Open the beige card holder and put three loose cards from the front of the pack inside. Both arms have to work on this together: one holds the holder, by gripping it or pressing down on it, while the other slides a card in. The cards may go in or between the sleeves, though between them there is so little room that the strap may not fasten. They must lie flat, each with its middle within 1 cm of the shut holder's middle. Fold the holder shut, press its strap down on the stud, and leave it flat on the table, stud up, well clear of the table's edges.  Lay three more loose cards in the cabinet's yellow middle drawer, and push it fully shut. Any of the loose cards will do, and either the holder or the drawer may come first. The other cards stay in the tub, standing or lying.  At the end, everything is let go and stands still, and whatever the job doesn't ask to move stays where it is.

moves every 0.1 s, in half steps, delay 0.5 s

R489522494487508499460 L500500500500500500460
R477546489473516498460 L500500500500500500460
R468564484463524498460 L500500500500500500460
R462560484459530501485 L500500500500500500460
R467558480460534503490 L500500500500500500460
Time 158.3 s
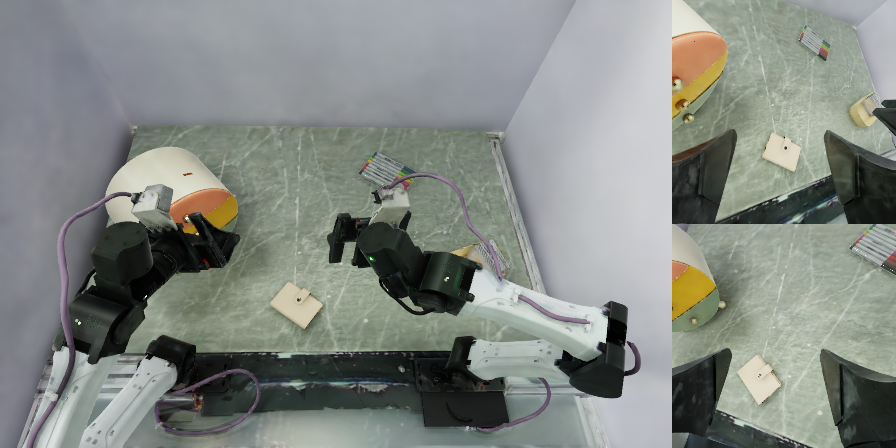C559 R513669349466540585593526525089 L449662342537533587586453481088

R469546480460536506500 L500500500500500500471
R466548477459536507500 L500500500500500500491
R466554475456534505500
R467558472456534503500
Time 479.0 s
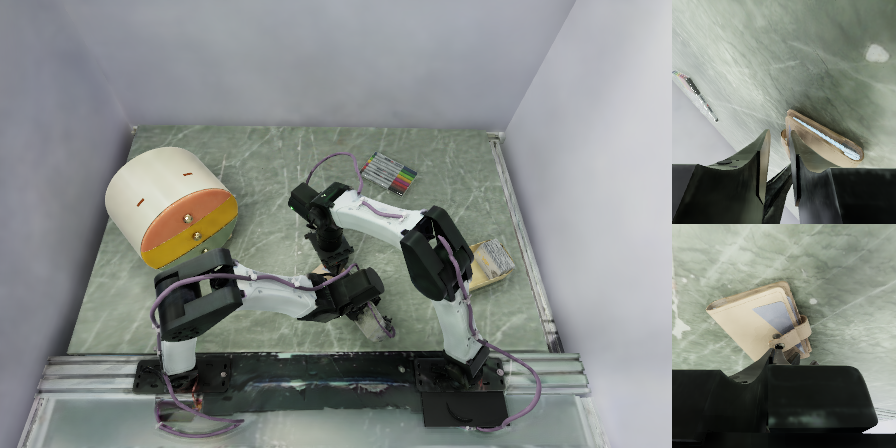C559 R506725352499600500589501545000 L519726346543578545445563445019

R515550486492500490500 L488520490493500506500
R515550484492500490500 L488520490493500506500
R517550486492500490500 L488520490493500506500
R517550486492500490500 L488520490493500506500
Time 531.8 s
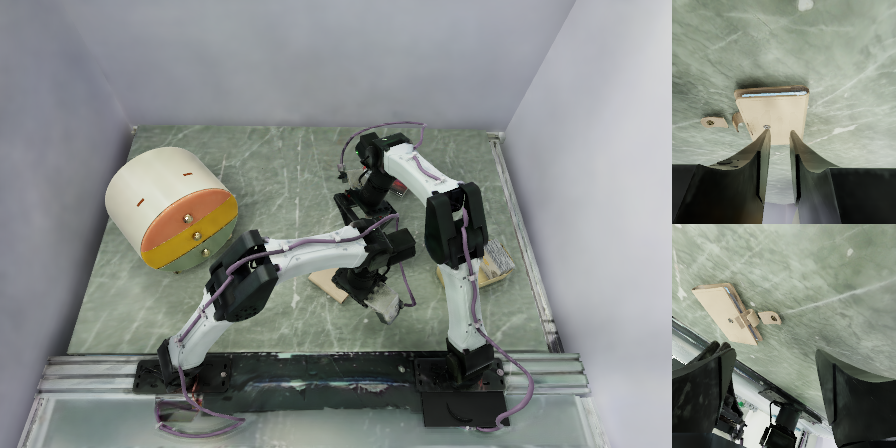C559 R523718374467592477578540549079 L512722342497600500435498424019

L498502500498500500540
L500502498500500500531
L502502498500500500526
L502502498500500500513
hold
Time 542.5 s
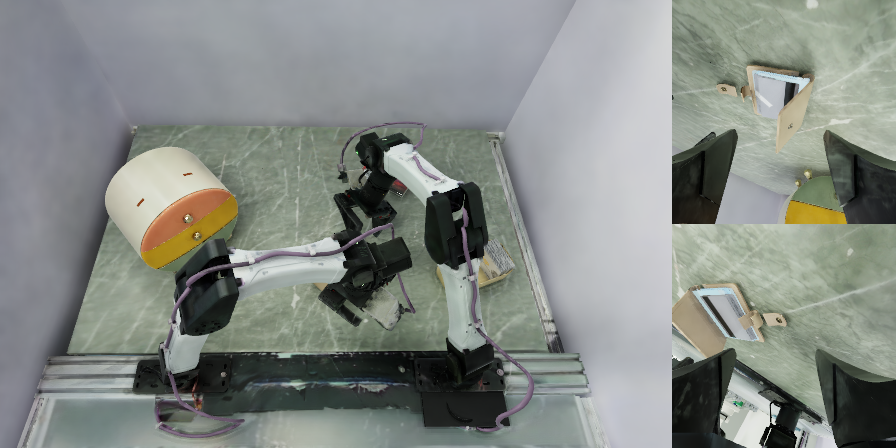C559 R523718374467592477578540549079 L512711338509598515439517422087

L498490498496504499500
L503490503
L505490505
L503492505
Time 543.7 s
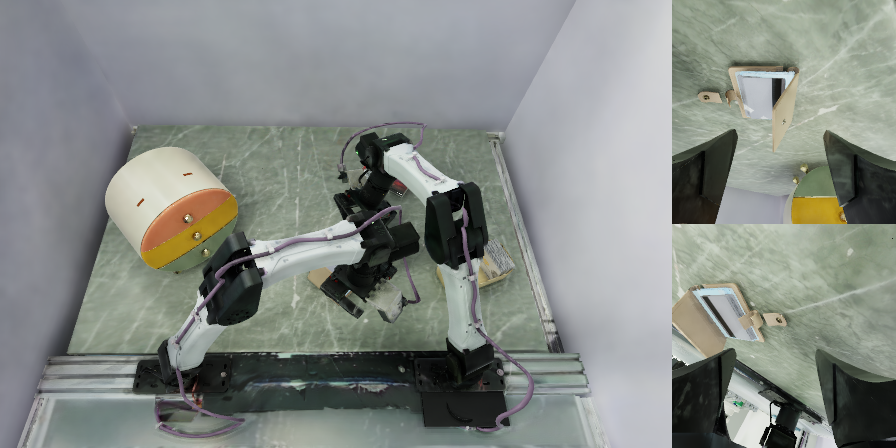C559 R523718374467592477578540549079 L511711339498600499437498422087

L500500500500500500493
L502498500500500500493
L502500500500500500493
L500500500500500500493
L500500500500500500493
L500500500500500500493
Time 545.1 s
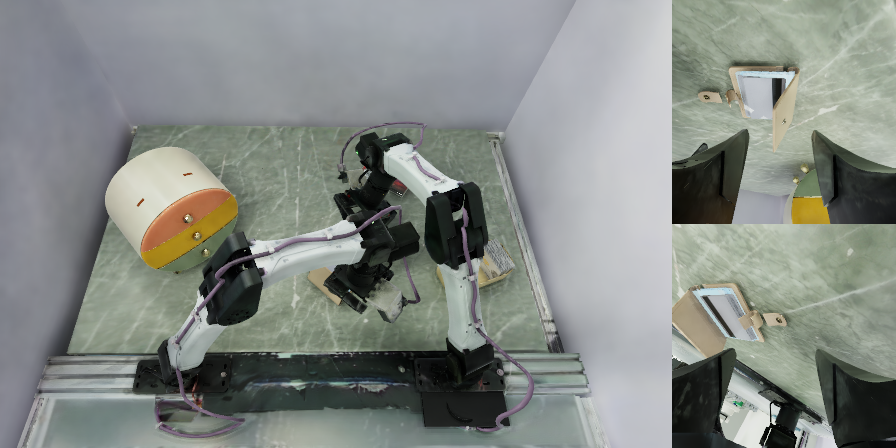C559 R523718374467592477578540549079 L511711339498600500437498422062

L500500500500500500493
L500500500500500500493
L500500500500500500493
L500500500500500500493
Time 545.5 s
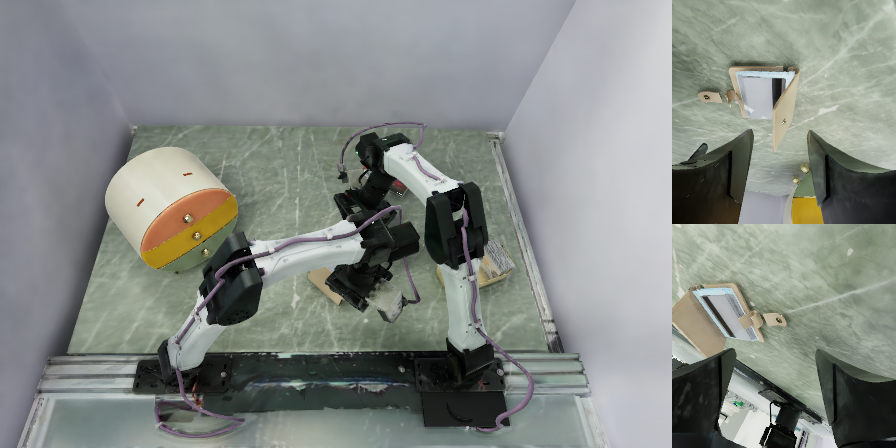C559 R523718374467592477578540549079 L511711339498600500437498422052

L500500500500500500493
L500500500500500500494
hold
hold
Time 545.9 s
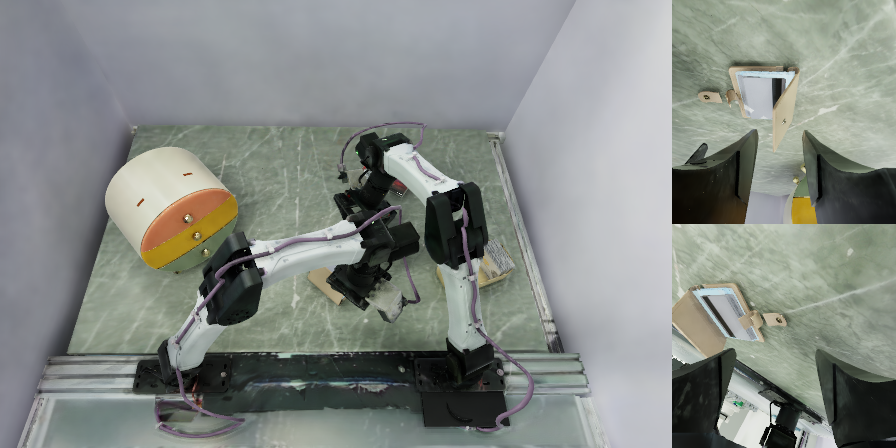C559 R523718374467592477578540549079 L511711339498600500437498422043

hold
hold
hold
L500516502
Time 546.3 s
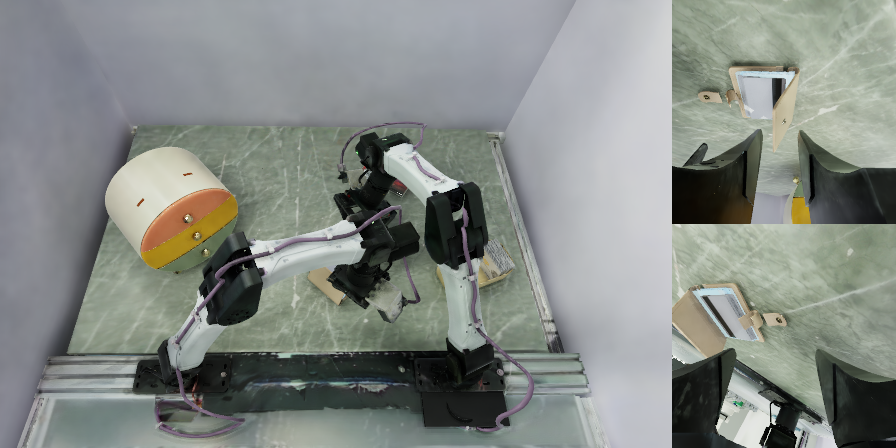C559 R523718374467592477578540549079 L511711339498600500437498422035

L500534502
L494544493
L484550485
L476536474510500492500
L479512468524500478500
L485492468538500465500
L501478477550500455500
L514486489553498450500
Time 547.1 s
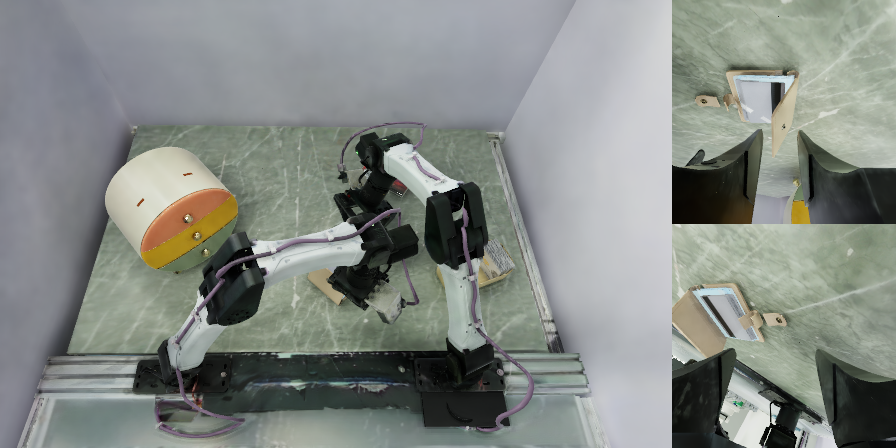C559 R523718374467592477578540549079 L510714338496600499437497422034

L512498497553496452500
L515502503551494454500
L518498506548492457500
L521492510542492458500
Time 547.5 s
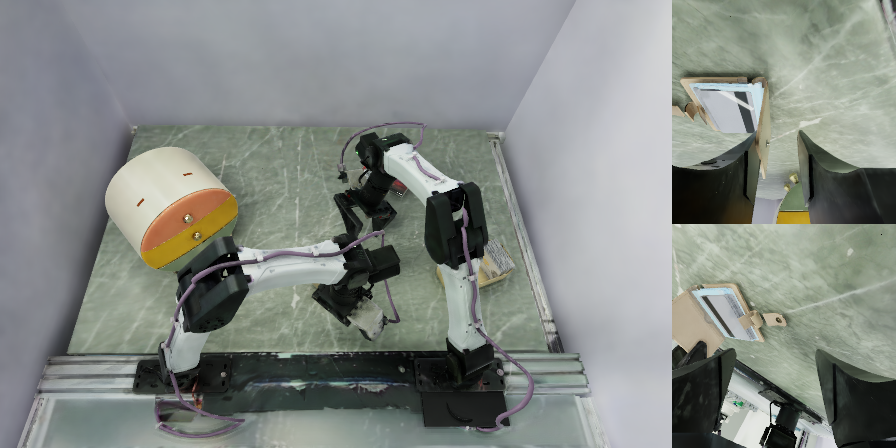C559 R523718374467592477578540549079 L503719332500600505436503424034

L521490510541490461500
L516490509539492461500
L511490506537492463500
L512488508530492467500
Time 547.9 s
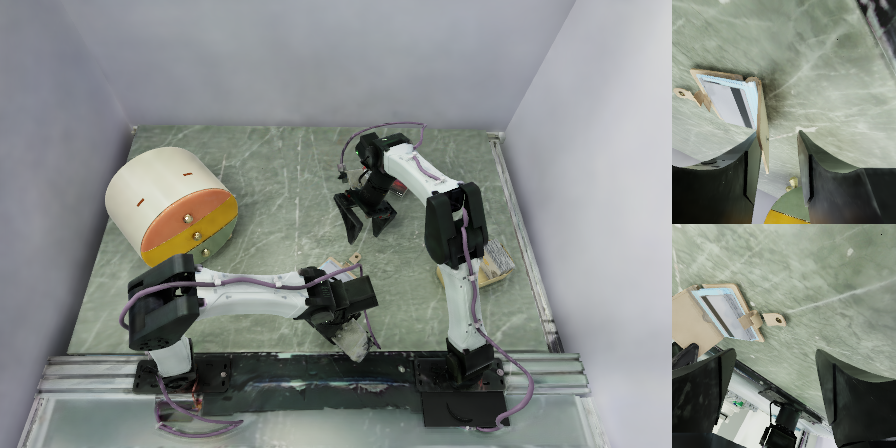C559 R523718374467592477578540549079 L500720328515596522435527428034

L515482511523492473500
L515480513516492478500
L511482512513492483500
L506484509509492486500
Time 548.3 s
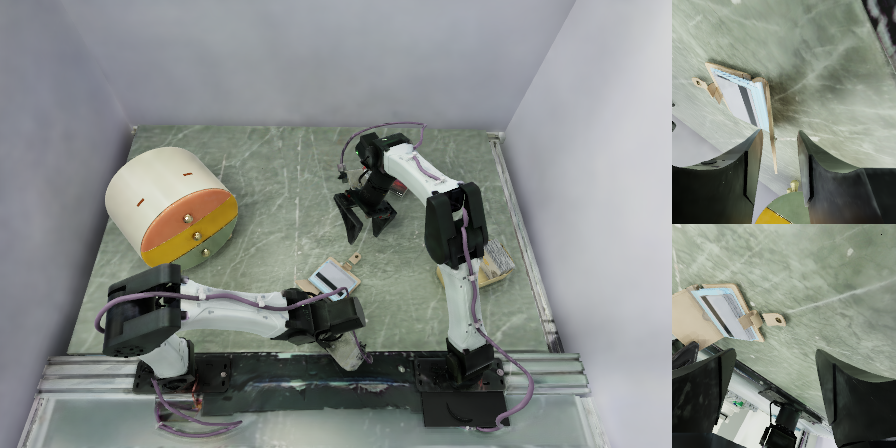C559 R523718374467592477578540549079 L500722327529588539441548435034

L503488505510492488500
L503490503506494490500
L503492503505496493500
L502496502
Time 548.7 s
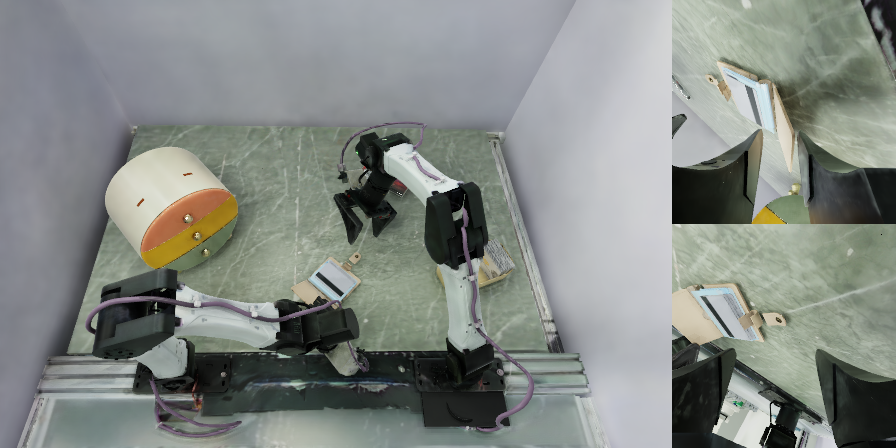C559 R523718374467592477578540549079 L501722327535582545444557439034

hold
hold
hold
hold
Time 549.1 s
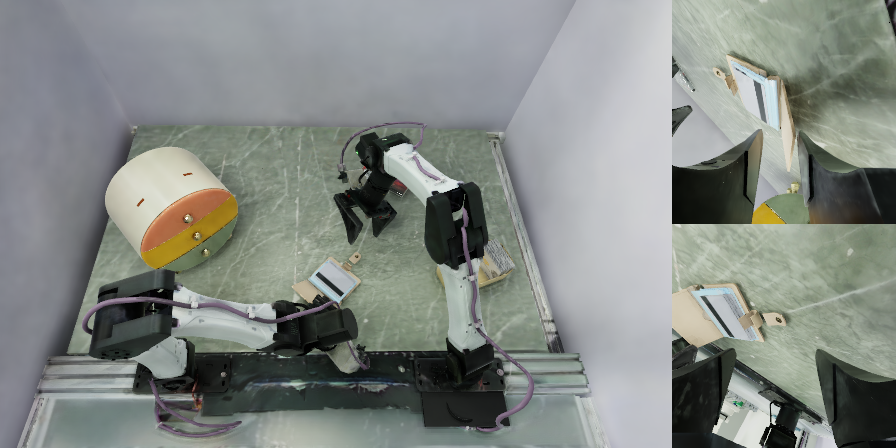C559 R523718374467592477578540549079 L501721328537579549449561440034

hold
hold
L500502498498502502494
L500502498498502502494
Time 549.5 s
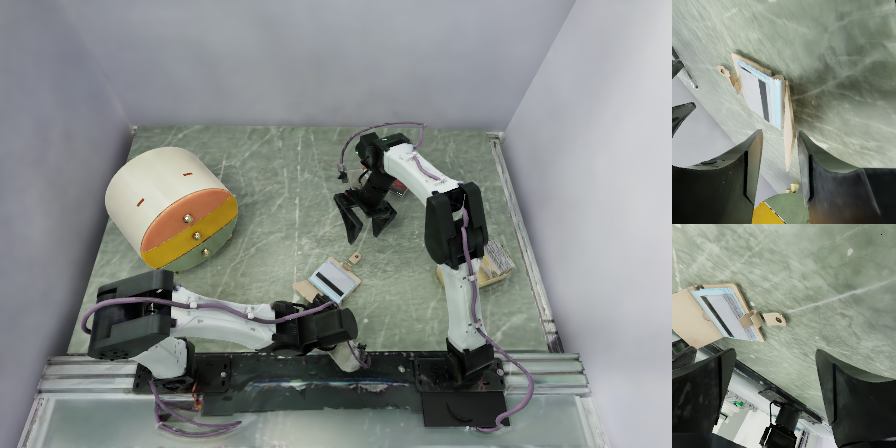C559 R523718374467592477578540549079 L501720329538578550451563440034

L500502498500502502488
L500502498500502502488
L500502498498502502488
L498502500500500502489
L498502500500500502491
L498502498500500502492
L498502500500500500495
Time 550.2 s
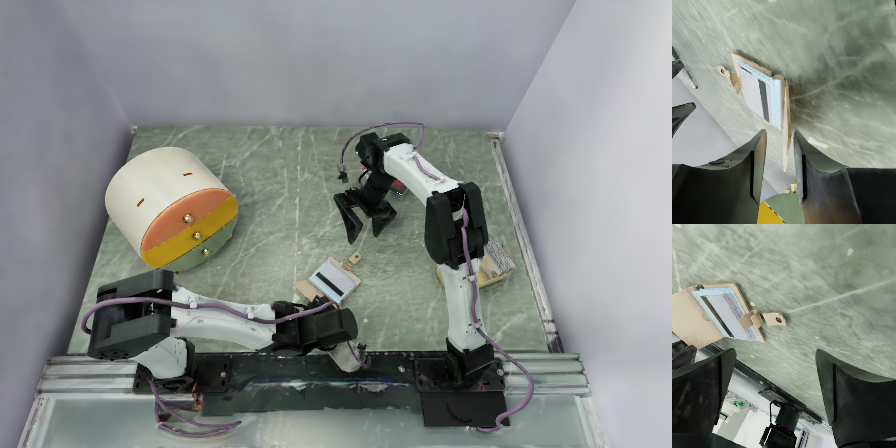C559 R523718374467592477578540549079 L501720328538578550451563440023

L498502500500500500495
hold
hold
hold
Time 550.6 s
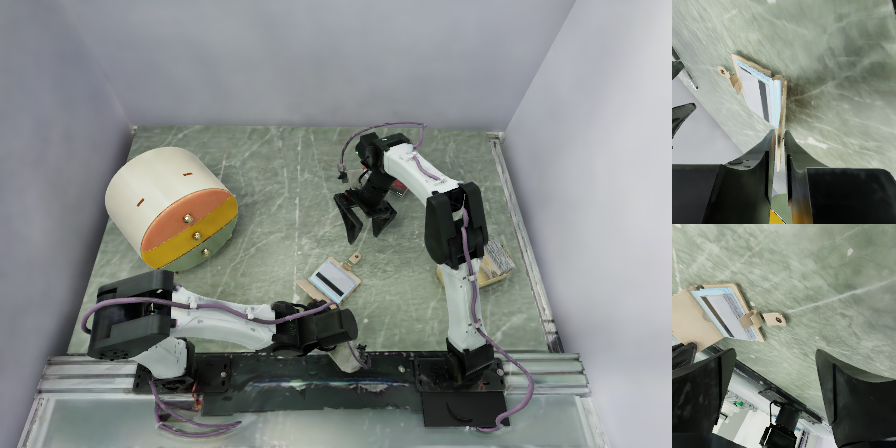C559 R523718374467592477578540549079 L502720328539578550451563440007

L495504495510500492504
L492508490521500483500
L489512486531500475500
L491508488536498470500
L494508491533496470500
L499506494527496472500
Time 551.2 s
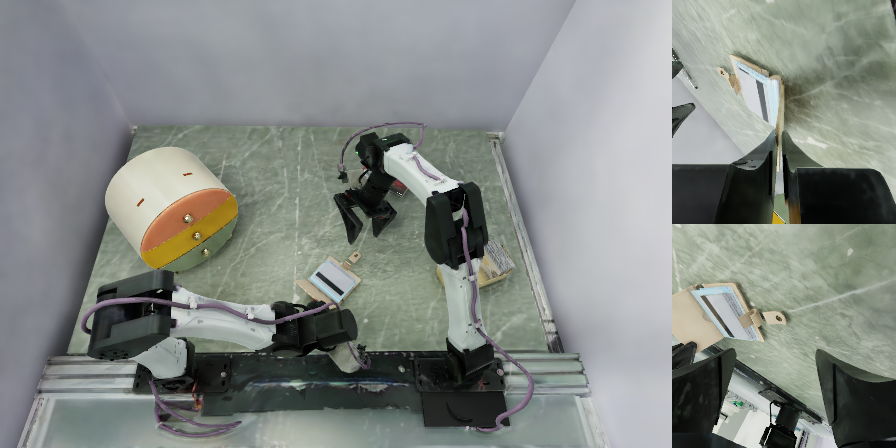C559 R523718374467592477578540549079 L501720328539578550450563440004

L502508498521494475500
L504512499518494478500
L504508501513496485500
L502510500508496490500
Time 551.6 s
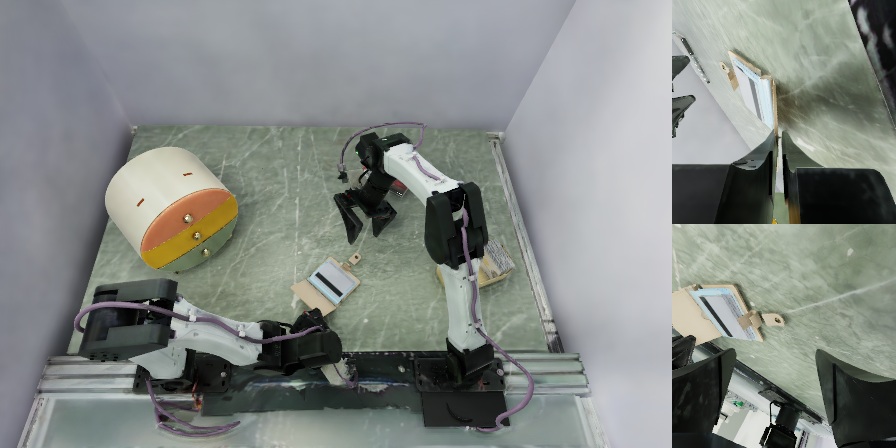C559 R523718374467592477578540549079 L498724325546567558454574451004

L503514497
L501518496
L499522496498498500500
L497526497
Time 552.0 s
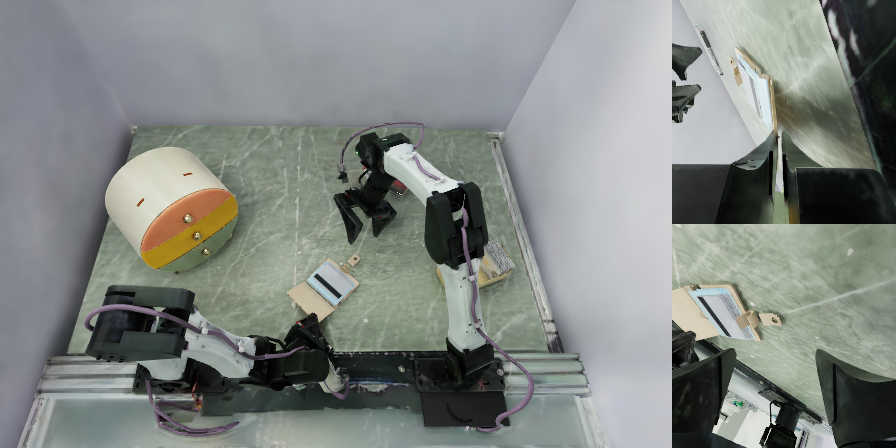C559 R523718374467592477578540549079 L496726323552556565463583459004

L496530493493500504500
L494532493493502506500
L494530493493502506500
L494530493493502506500
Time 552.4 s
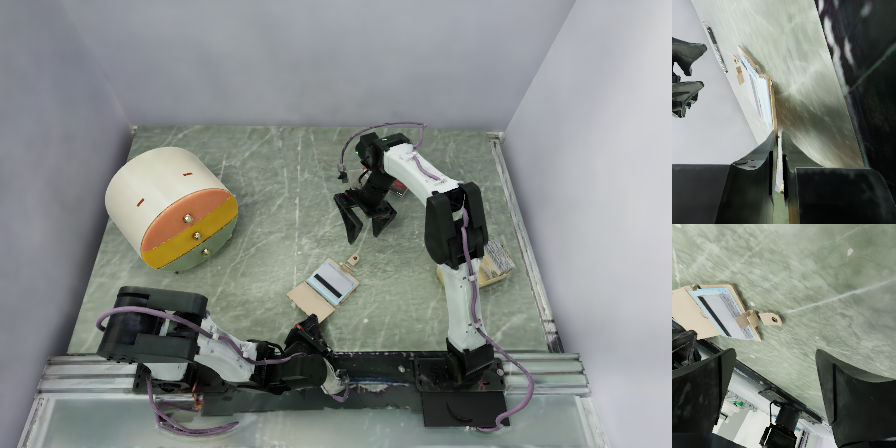C559 R523718374467592477578540549079 L497727323553552567466586461004

L494528493493502508500
L494528493493502508500
L494528493493502508500
L494528493493502508500
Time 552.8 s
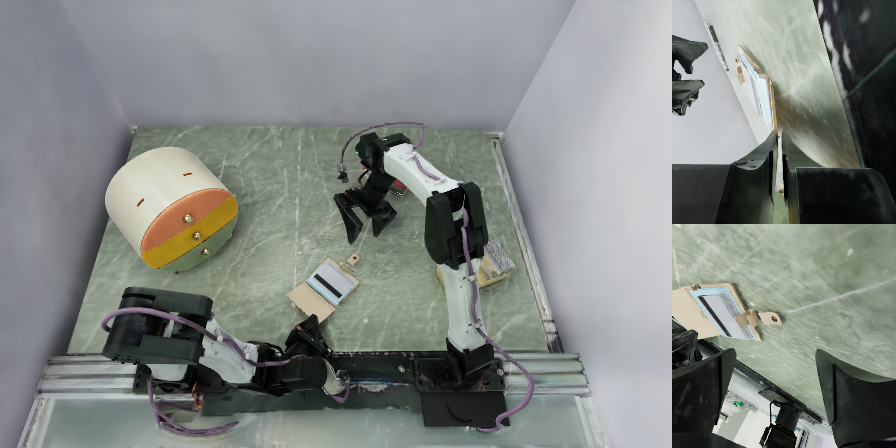C559 R523718374467592477578540549079 L497728323553550568467586462004

L494528493491502508500
L494524493491504508500
L494524493491504508500
L494524493491504508500
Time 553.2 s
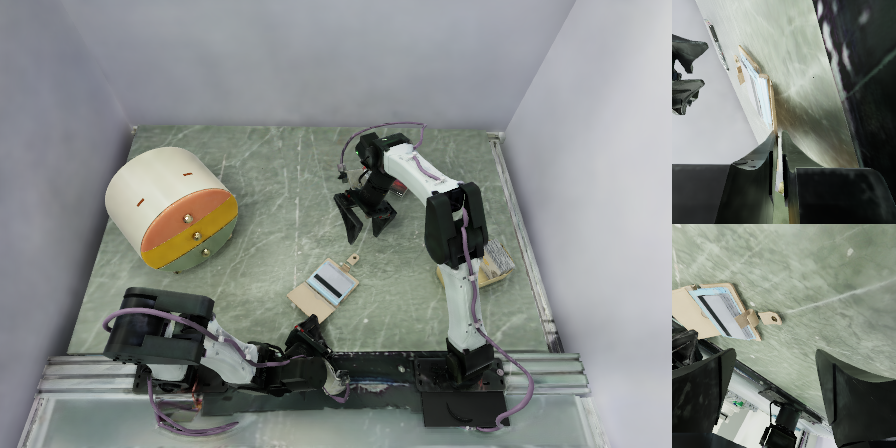C559 R523718374467592477578540549079 L497728323553550569468587462004

L494524493491504508500
L495522495491504506500
L495522495491504506500
L495522495491504506500
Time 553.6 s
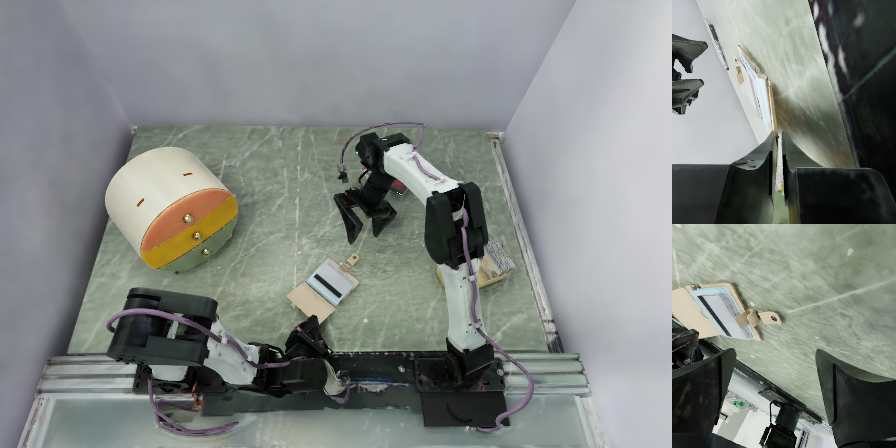C559 R523718374467592477578540549079 L497728323553550569468587462004

L495522495491504508500
L495520495493504506500
L495520495493504506500
L495520495493504506500
L495520495493504506500
L495518495493504506500
L495518495493504506500
L495518495493504506500
L495518495493504506500
L495518495493504506500
L495518495493504506500
L495518495493504506500
R488504480493486508492 L495518495493504506500
R473506459487474515492 L495518495493504506500
R461510441480462523484 L495518495493504506500
R453512424475454526484 L495518495493504506500
R452516420471456527484 L495518495493504506500
R458512427471464527484 L495516495493504506500
R465508440474472524484 L495516495493504506500
R476504456479480519484 L495516495495502505500
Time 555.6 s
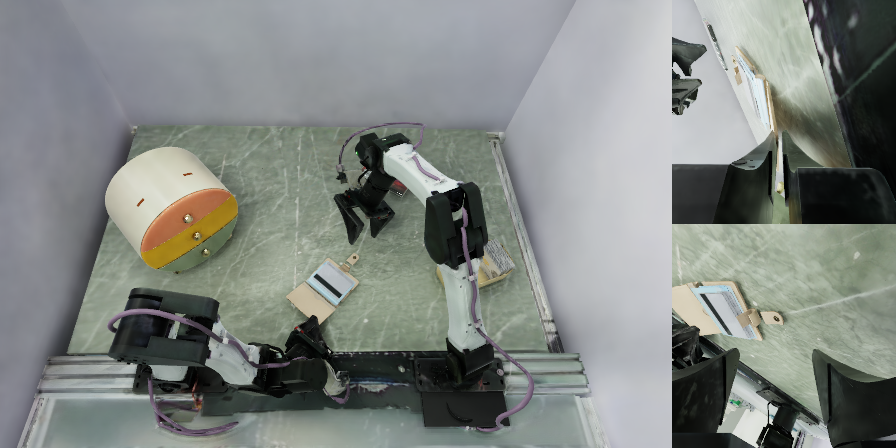C559 R521718372465590475574543552071 L497729323552550569468586462005

R479502461481488518484 L495516495495502505500
R481504467481492516484 L495516495495502505500
R483504469481496514484 L495514497495502505500
R485508466480496512484 L495512497495502505500
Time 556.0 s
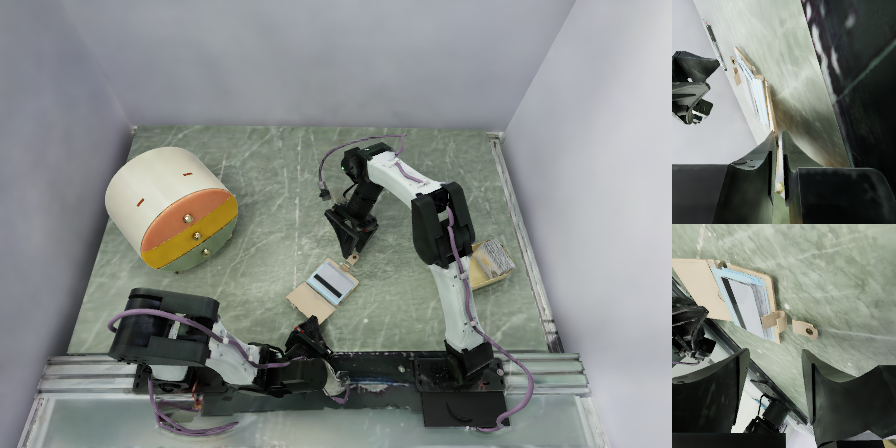C559 R515721363462583458558556559048 L497729323552550569467586461005

R485508466482496510490 L495512497495502505500
R485508466482496510495 L495512497495502505500
R483508467482496510500 L497512497495502505500
R488506472484498510500 L497512497495502505500
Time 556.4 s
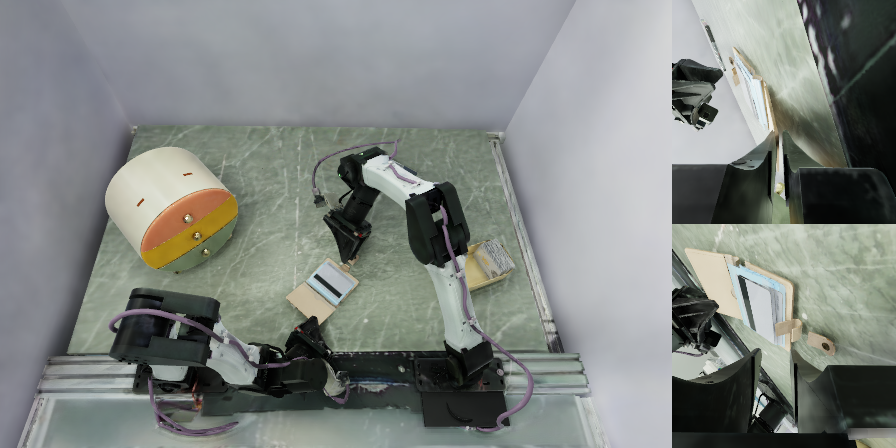C559 R512722360458577452550564558025 L496729322552551568467586461005

R491504475487498507500 L497510497495502505500
R494500481491498504500 L497510497495502503500
R495498485493498504500 L497510497495502505500
R495498487493498504500 L497510497495502505500
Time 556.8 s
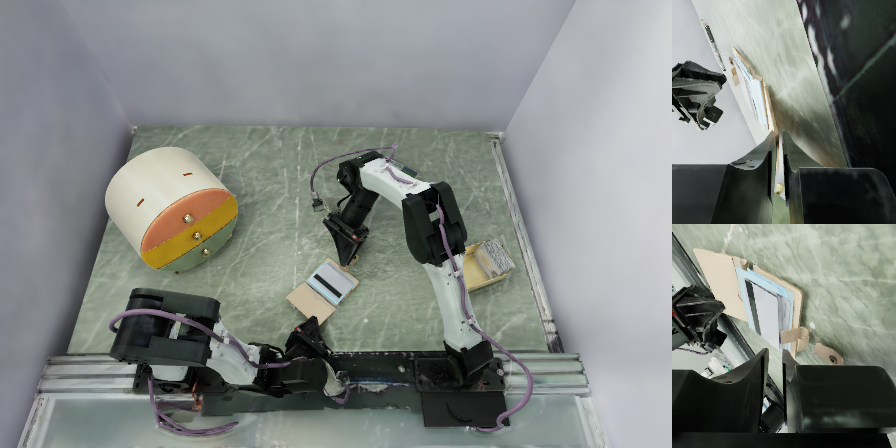C559 R510723357455572447547569555012 L496729322552551568467586461005

R495498487493498504500 L497512497495502505500
R497500486492498502500 L497510497495502503500
R499500488494498499500 L497510497495502503500
R500500492 L497510497495502505500
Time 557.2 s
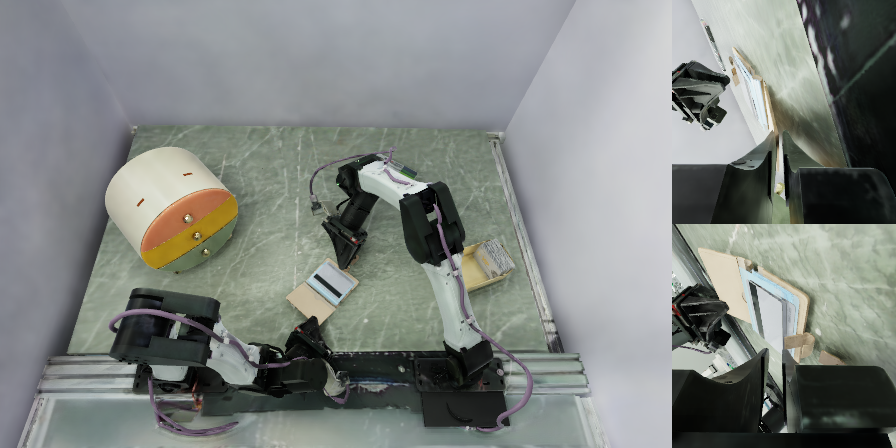C559 R509724356454570445545572553012 L496729322552551568467586461005

R501498496 L497510497495502505500
L497510497495502503500
L497510497495502503500
L497510497495502503500
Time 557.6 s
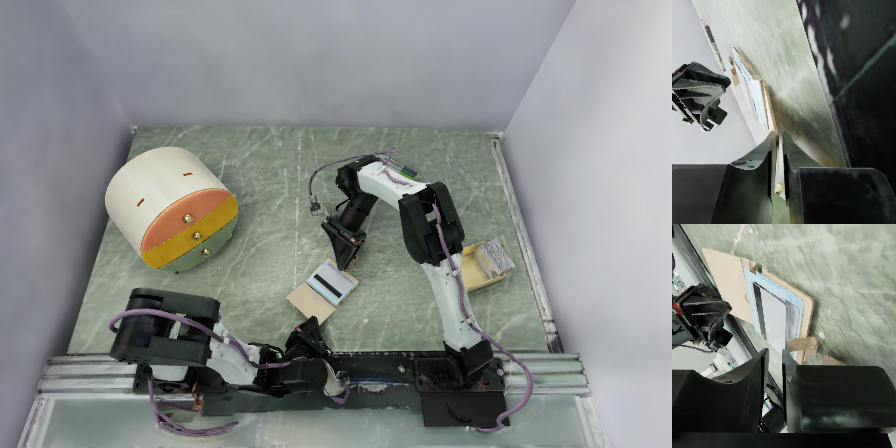C559 R509724355453568444544573552012 L496729322552551568467586461005

L497510497495502505500
L497510497495502503500
R498504500 L497510497495502503500
R494510501 L497510497497502503500
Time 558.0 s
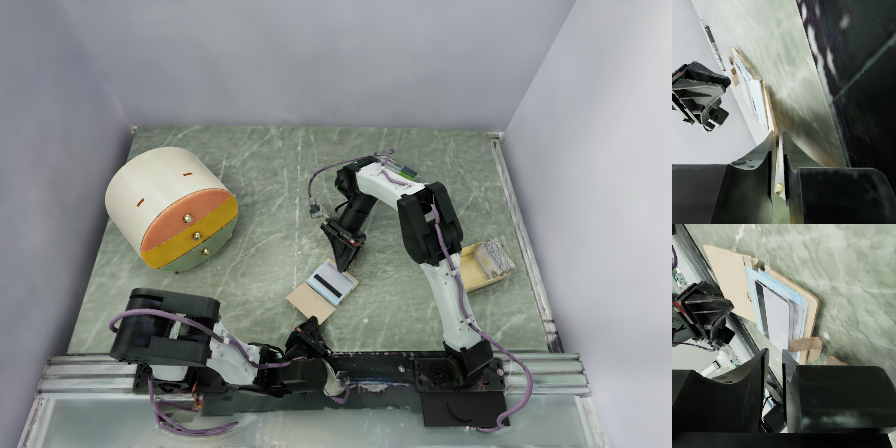C559 R509724354454567442544574551012 L496729322552551568467586461005

R492514500 L497510497497502503500
R489518498 L497510497497502503500
R492518500 L497510497497502505500
R494520501500502500500 L495510497497502505500
R496520501 L497510497497502505500
R498522500498502498500 L497510497497502503500
R498520500 L497510497497502503500
R498520502498502498500 L497510497497502503500
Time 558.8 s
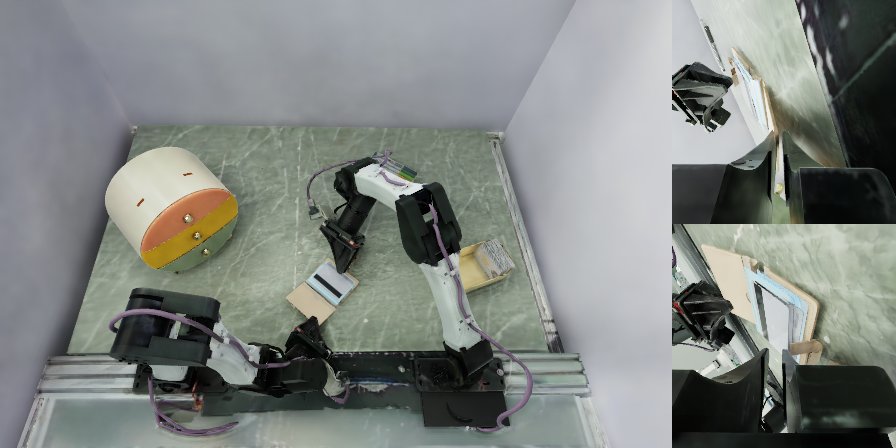C559 R508725353455567441544574551012 L496729322552551568467586461005

R497516503 L497510497497502505500
R499514504 L497510497497502505500
R499514504 L497510497497502505500
R501514506 L497510497497502503500
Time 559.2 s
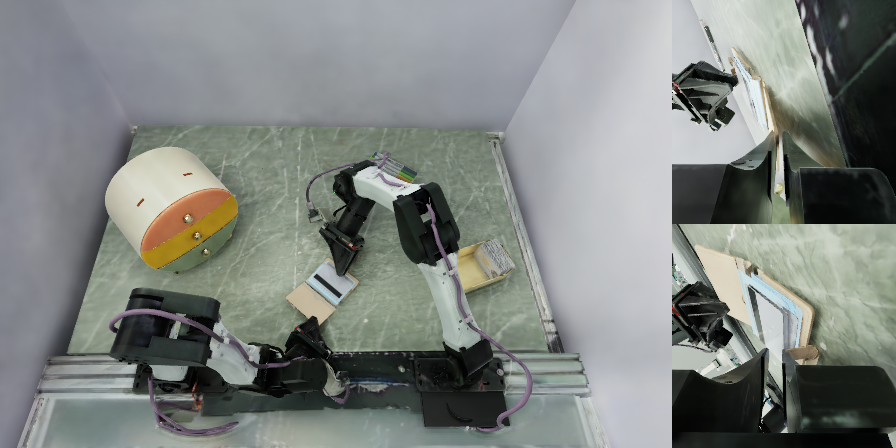C559 R508727352455567440544575550012 L496729322552551568467586461005

R501514506 L497510497497502503504
R501514506 L497510497497502503500
R501514506 L497510497497502505500
R501514506 L497508497497502505500
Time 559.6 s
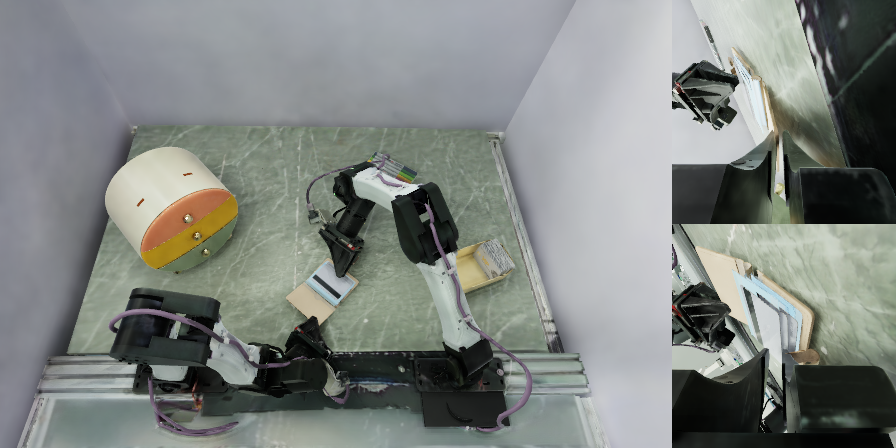C559 R508727352454565439544576548012 L496730322552551568467586461005

R501514506 L497508497
R501514506 L497506497
R501512506 L498506498
R501510504 L498504498
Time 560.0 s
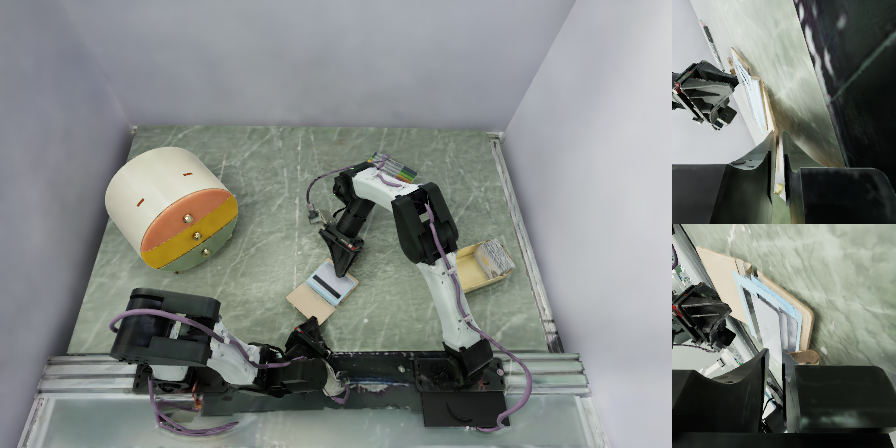C559 R508728352454565439544576548012 L496730322552551568467586461006

R503510503 L498504498
R503510503 L498504498
R503510503 L498504498
R501510504 L498504498
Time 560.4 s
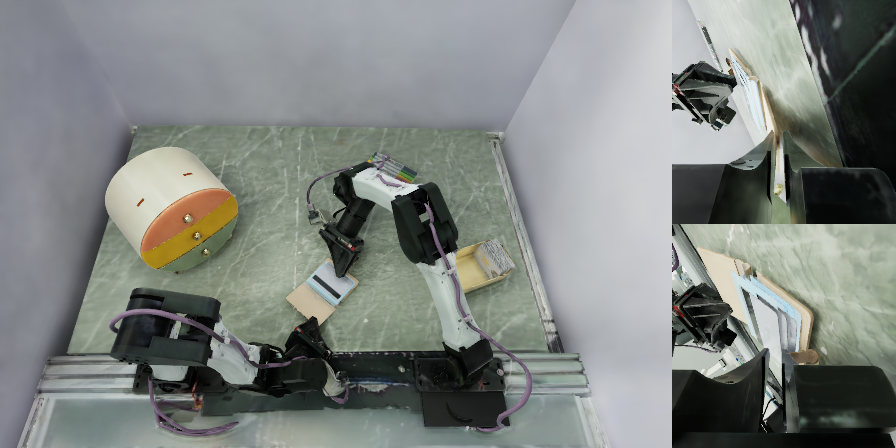C559 R508728352454565439545576547011 L496730322552552567466585460006

R501510504 L498504498
R501510504 L498504498
R501508504 L498504498
R501508504 L498504498
R501508504
R504508509
R507508513 L498502498
R510510518
R513510522
R516510525
R517510529506496501500
R517510529510496500500
R521512532512494499500
R524512538515494501500
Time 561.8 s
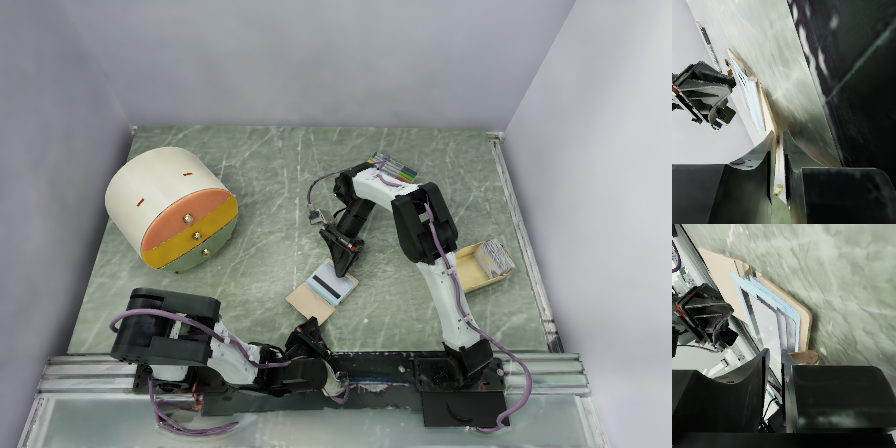C559 R508728352454564438546577545011 L496730322552553567466585460006

R524512538515494501500
R524512536516494501500
R519512533516494501500
R517512531516494501500
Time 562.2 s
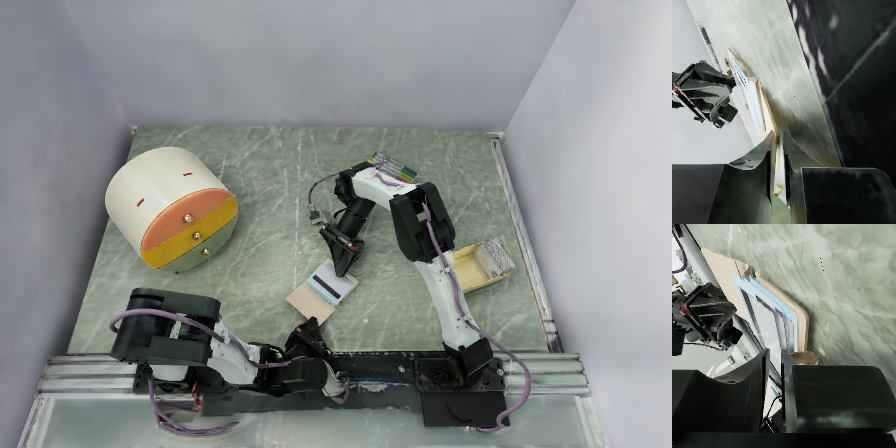C559 R508728352453562436546578542010 L496730322552553567466585460006

R517512531516494501500
R517512531516494501500
R517512531516494501500
R517512531516494501500
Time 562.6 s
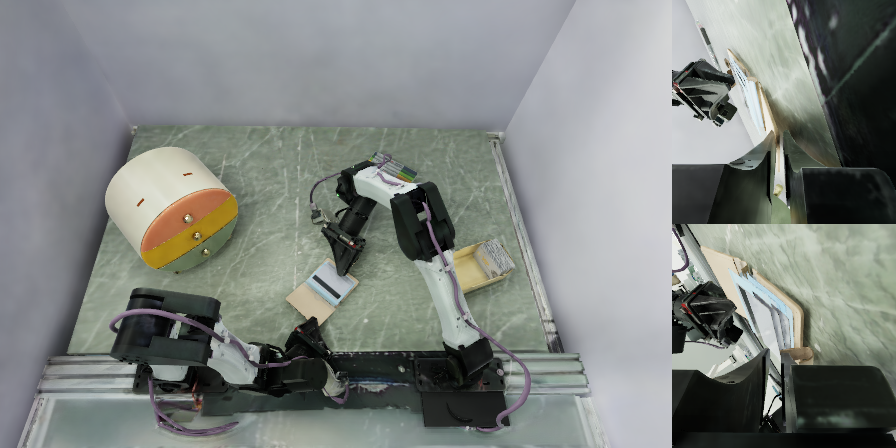C559 R509728353453561436546579541010 L496730322552553567466585460006

R517512531516494501500
R517512531516494501500
R517512531516494501500
R517512531516494501500
R517512531516494501500
R517512531516494501500
R520512535518494500500
R523512538518494500500
R523512542518494500500
R521506542515496501500
R518504537515494503500
R515496530513496503500
R513490524511496504500
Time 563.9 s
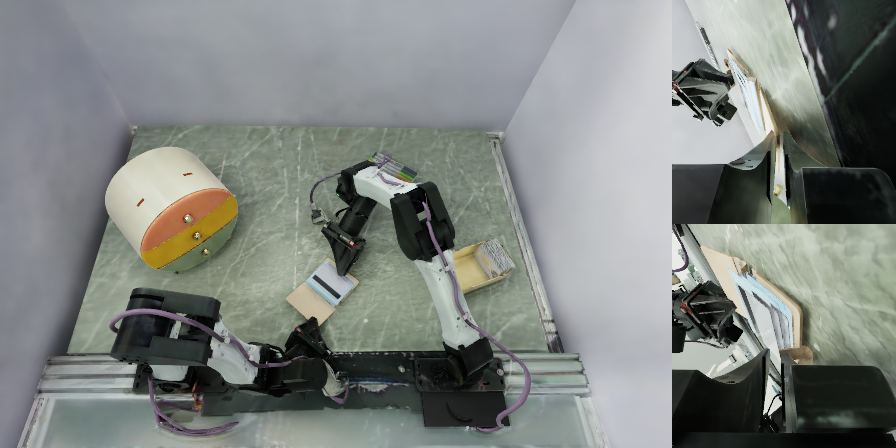C559 R509728353454561436546578542010 L496731322552553567466585459007

R513490524511498502500
R511490524511498502500
R511490524511498502500
R511490522511498502500
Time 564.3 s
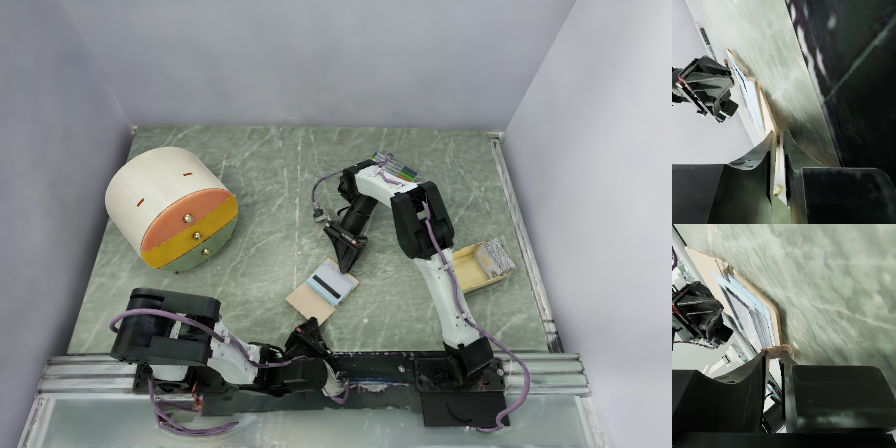C559 R511731356455563437546577544011 L496731322552553567466585459007

R511492520508500500500
R509494514
R506494511
R506496509
